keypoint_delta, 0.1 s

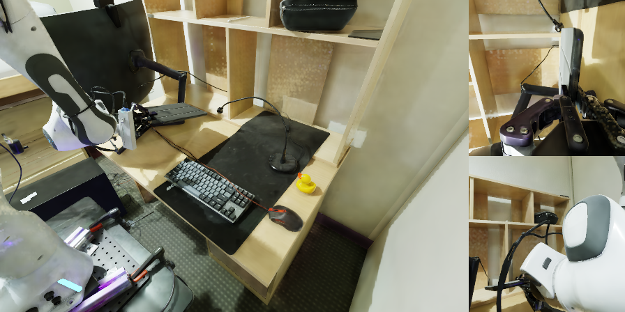R -331 421 759, 56 23 79, -16 97 -17, 14. Camera 630, -1 64 77, 100 1 0

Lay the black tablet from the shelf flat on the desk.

R502536484500514497505486501
